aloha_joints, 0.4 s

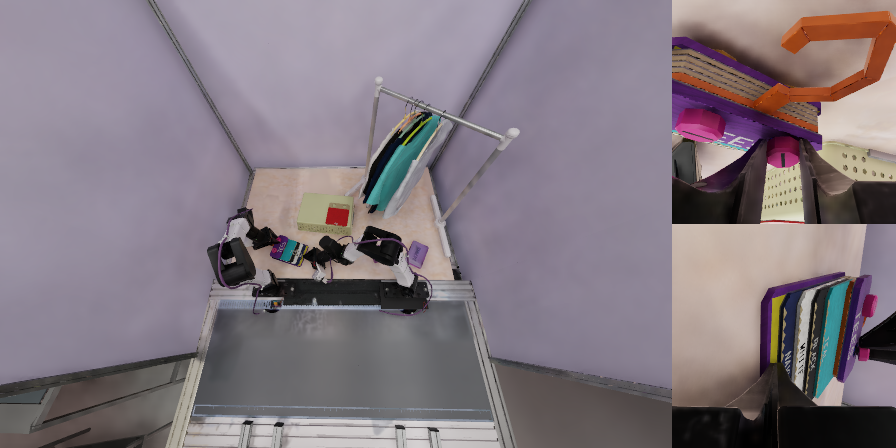R joints 65 121 50 38 -32 -99, 153 170 17, -19 88 -44, 9 47 88, 0. L joints 21 82 48 -57 12 -90, 228 319 60, 5 -20 -98, 93 36 -2, 23. Camera -164 -15 962, 47 3 -88, 1 -100 -3
[0.364, 1.434, 0.833, -0.988, 0.203, -1.579, 0.25, 1.131, 2.108, 0.877, 0.661, -0.565, -1.726, 0.00]

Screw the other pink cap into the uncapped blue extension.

[0.233, 1.392, 0.842, -1.006, 0.046, -1.708, 0.08, 1.136, 2.099, 0.881, 0.622, -0.551, -1.717, 0.00]
